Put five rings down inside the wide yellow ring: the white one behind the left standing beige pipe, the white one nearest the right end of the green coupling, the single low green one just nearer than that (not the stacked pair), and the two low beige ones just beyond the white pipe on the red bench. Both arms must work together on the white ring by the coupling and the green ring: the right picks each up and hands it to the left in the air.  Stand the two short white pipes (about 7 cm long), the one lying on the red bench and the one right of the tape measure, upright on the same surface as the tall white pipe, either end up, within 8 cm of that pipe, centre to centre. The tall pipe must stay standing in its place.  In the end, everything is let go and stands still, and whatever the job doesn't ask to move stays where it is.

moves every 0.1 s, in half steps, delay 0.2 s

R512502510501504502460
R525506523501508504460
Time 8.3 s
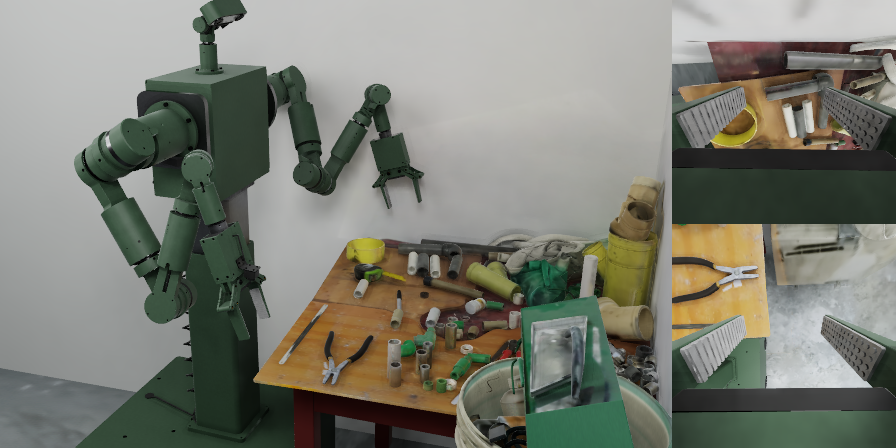C520 R464683595531594489466500406086e418671607 L555684795528595489590470468087e492657776

R550510546505514507462
R570514564508520510481e557482528
R582514575510524511500e562478535
R588516579512528510500
R589516583514530510500
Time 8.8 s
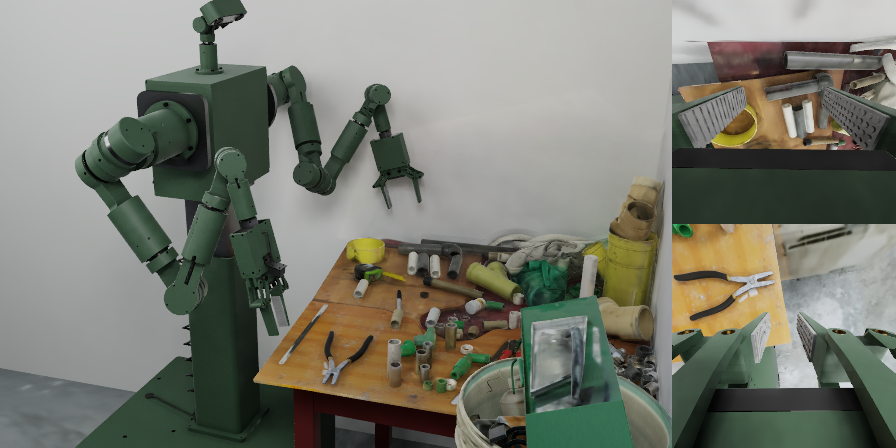C520 R479686609521597490451502413036e428668615 L555684795528595489590470468087e492657776

R590518584516532509500
R592516584517532507500
R592516584517534507500
R589514583519536506500
R590514584523538505500
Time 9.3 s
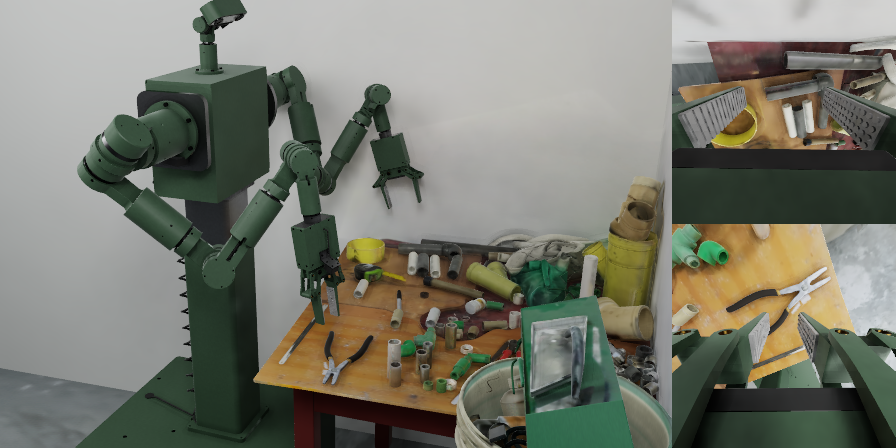C520 R504691632512599500426509434036e443660630 L555684795528595489590470468087e492657776

R590512584527540503500
R590512584529542502500
R589510583528542501500
R592512584530544500500
R592516584534544500500e520474503
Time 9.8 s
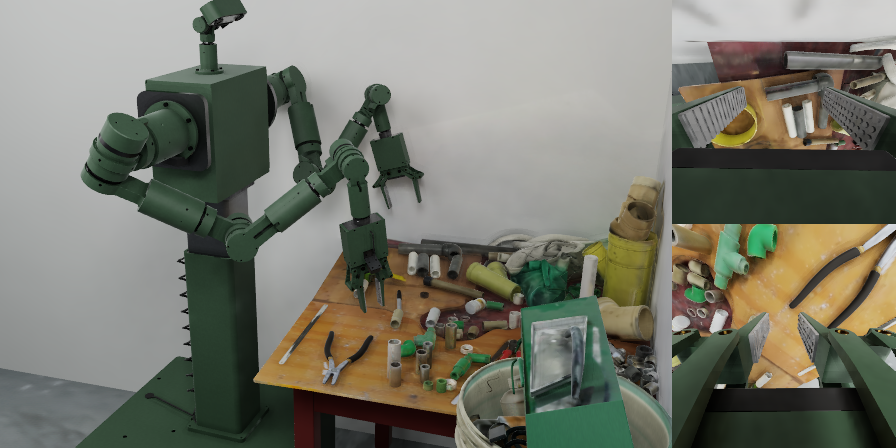C520 R530695655514597520406520472036e453650640 L555684795528595489590470468087e492657776

R589518583536544500500e514480497
R581520573534544500500
R576520570533540499500
R551516547523528498500
R529512528513516502500
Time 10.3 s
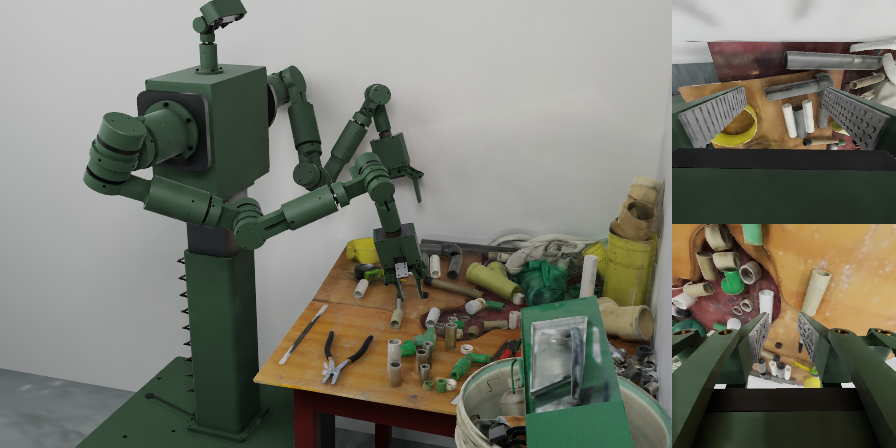C520 R554700677529586543404522520036e457645642 L555684795528595489590470468087e492657776

R514506514507508502500e500500489
R503500503e498504488
hold
hold
hold
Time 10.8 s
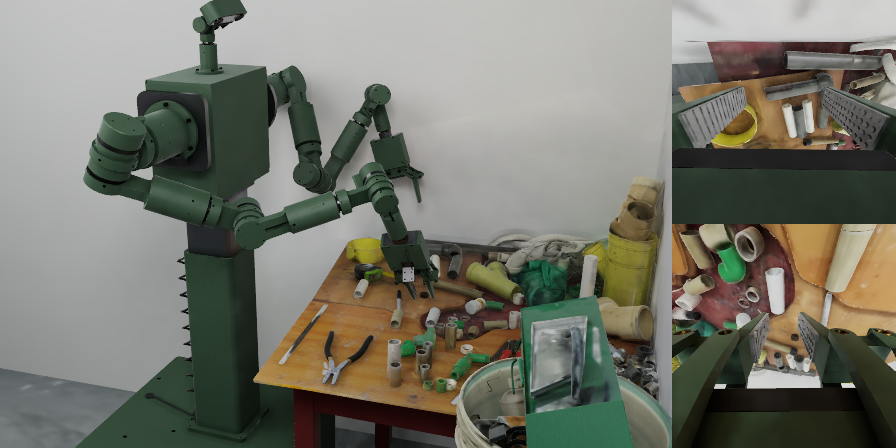C520 R558701681531583546406520528036e457644642 L555684795528595489590470468087e492657776

R512502485499500498496
R524502472
R520532478499498496500
R512564487498498494500
R506560498
R506542506
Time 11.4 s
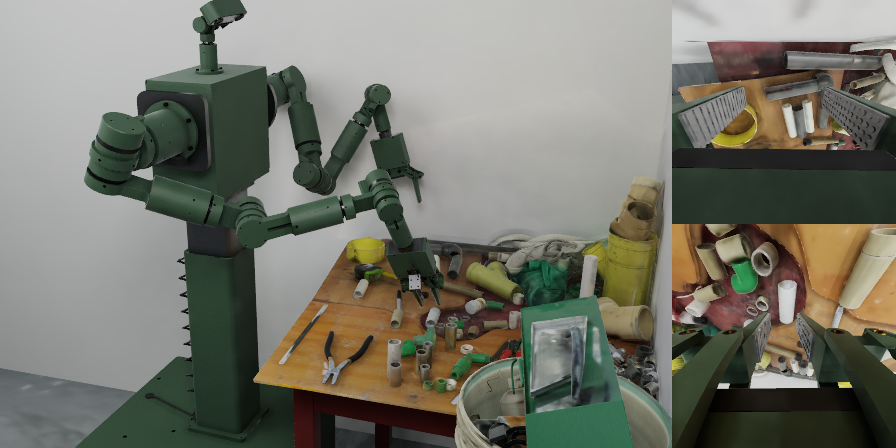C520 R562709676534583545407523527032e458643640 L555684795528595489590470468087e492657776

R507528508
R506520506
R503510503e505494490
Re500498489
hold
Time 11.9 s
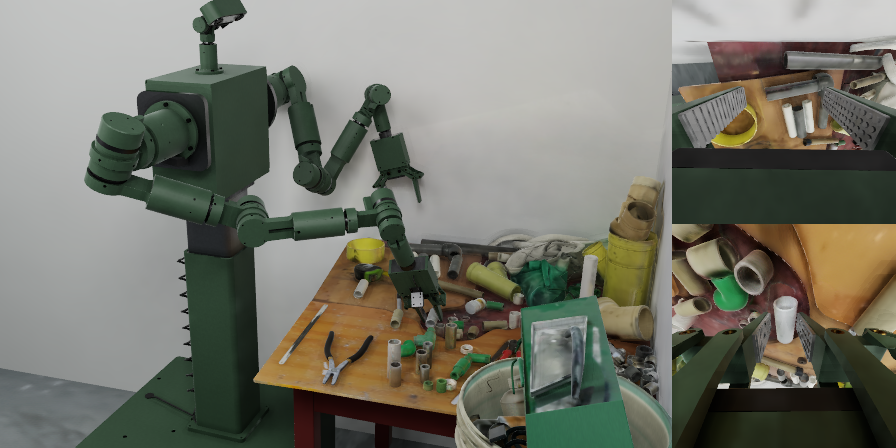C520 R563716678534582546407523527032e459642639 L555684795528595489590470468087e492657776

hold
hold
R500500500500500500486 L500500500500500500460
R500500500500500500486 L500500500500500500460
R500500500500500500491 L500500500500500500460
R500500500500500500493 L500500500500500500476
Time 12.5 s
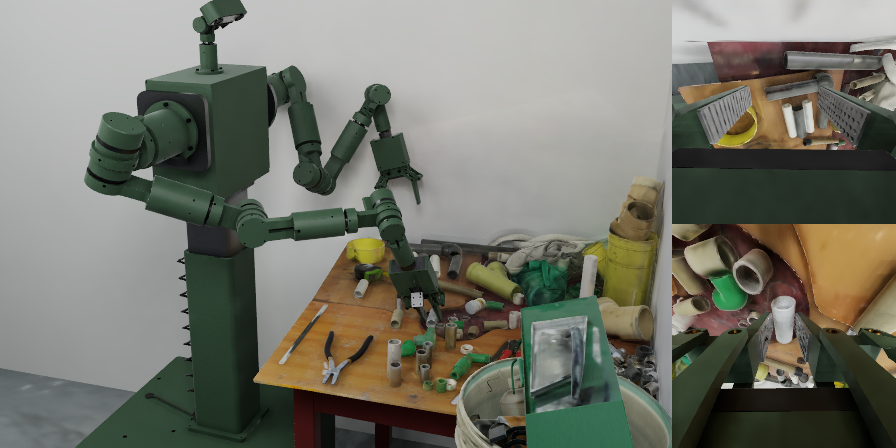C520 R563716678534583545407523527026e459642638 L555684795528595489590470468058e492657776

R500500500500500500493
R500500500500500500493
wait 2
R500486500 L502502489501506497500
R500474500 L503504478503512497500
R502454499 L503508456504526494500
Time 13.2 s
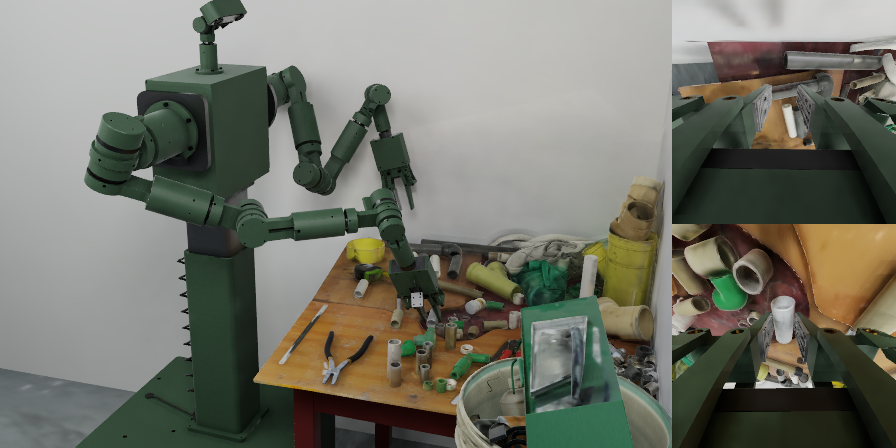C520 R563715678533583545407523527026e459642638 L555684794529595488589469466031e491658776

R502438499 L507512438505536492500e476526517
R495418487492496496490 L510516422507544489500e475532524
R487404475483492495490 L511518413510550488500
R481394466479490495504 L509518407510552488500
R476386458474486492500e515472477 L510518405510552488500e489524529
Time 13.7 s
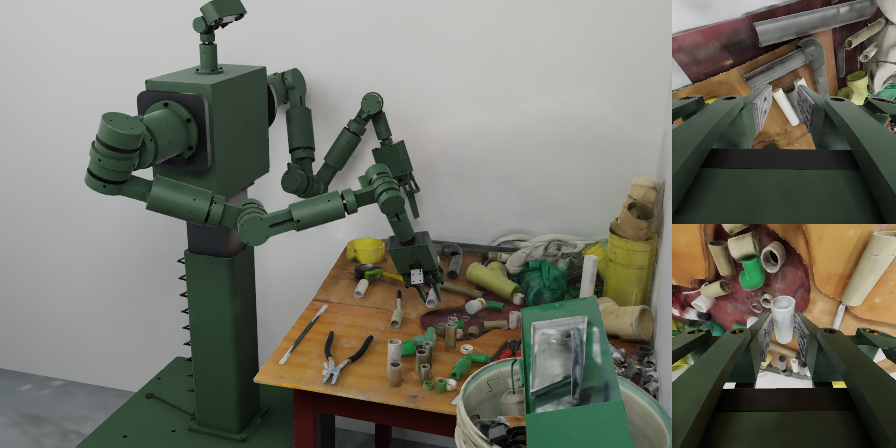C520 R561696675533585541406526523026e460640637 L558687776533593483568465436031e485663779

R468394439464482489490e513476472 L510520403510552488500e501526538
R460408425455478488490 L510520405510552486500
R453440417448474487490 L512518404512552485500
R448470410444472486504 L512516404512550487500
R443490406442472487500 L513514400512550487500
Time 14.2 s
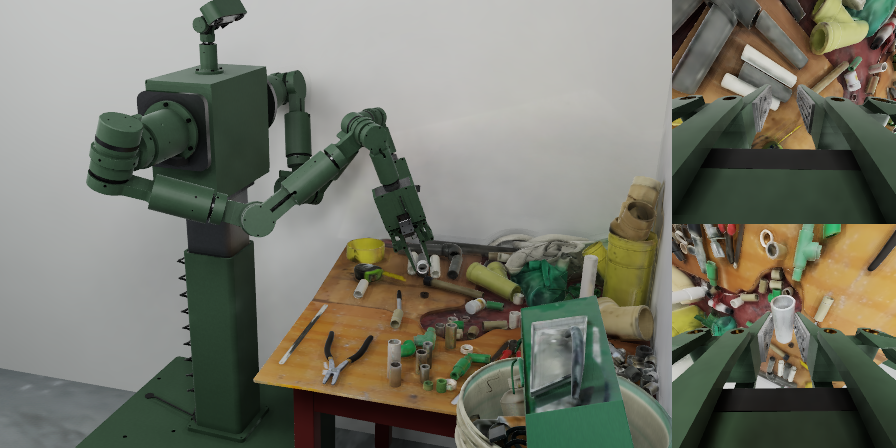C520 R551671657536592514408537493026e461638632 L561692749535591475522466409031e484667784

R443498406442470487490 L515514399514550486500e541492513
R443502406442470487490 L515512399514550486500e548484508
R443502406442472487490 L515510399514550486500
R443512408443472489504e431564440 L515510399514548486500
R442520404442472487500e411566424 L515512399514548486500
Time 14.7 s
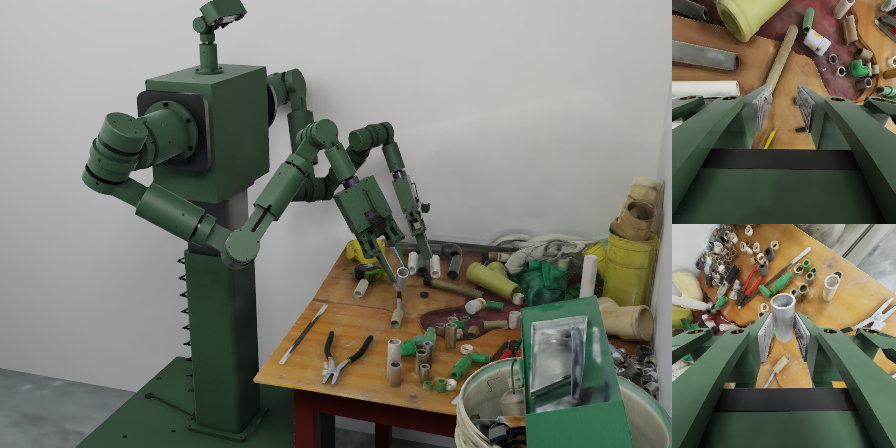C520 R536669631550583475421532448026e449650619 L565696720533590470473479406031e493663784

R445554413447474489490 L513516402513546489500
R448584421452476492490 L516520403513546489500
R455594435462482495504 L514520416513538489500
R463598445469486496500 L512520428512532491500
R474572463478490497490 L507514449507524495500
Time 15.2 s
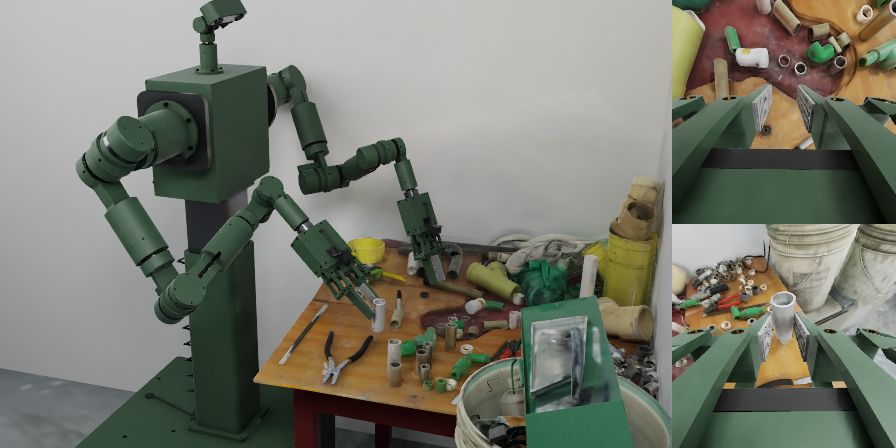C520 R523684609566559455439508421026e424663599 L569701693529590468434495425031e503653778

R481546477487494498490 L506506470505514496500
R492520490494498500504 L502504487504506499500
R496506495 Le510494505
R502500499500500500490 Le510500509
hold
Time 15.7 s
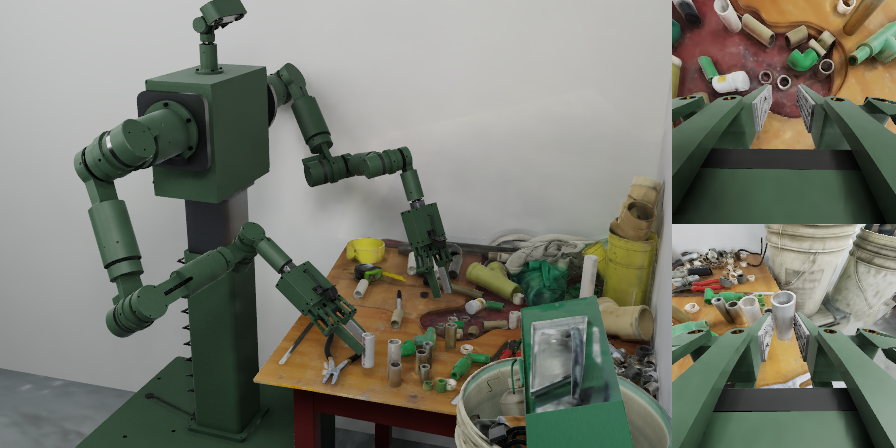C520 R519695604570553452443500418026e410665591 L569703685527591468425500434031e507646774

R500500500500500500504
hold
R500498500500500500490
hold
R500500500500498500504
